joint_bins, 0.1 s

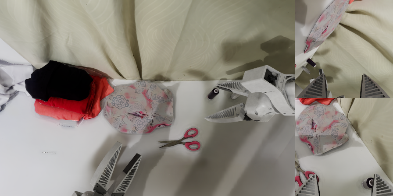R joints 3 -69 -99 -103 53 -40 38, 567 -188 99, 24 46 -86, 90 -44 2, 105. L joints 131 24 4 -123 -142 21 -5, 417 77 130, 87 -49 2, 31 58 75, 69. Camera 383 36 629, 35 -3 -94, -2 -100 2

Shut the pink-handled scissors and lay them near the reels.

142 137 108 121 111 137 143 225 128 128 128 128 128 128 128 149
